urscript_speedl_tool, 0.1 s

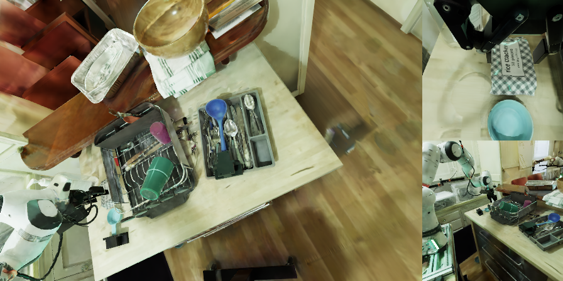R -756 696 40, 1 99 12, 89 -6 45, 64. Camera 766, -33 89 30, 94 34 0

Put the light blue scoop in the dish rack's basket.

speedl(in_tool([-0.117, -0.016, -0.053, -0.01, 0.04, 0.24]), a=5)
rq_move(105)
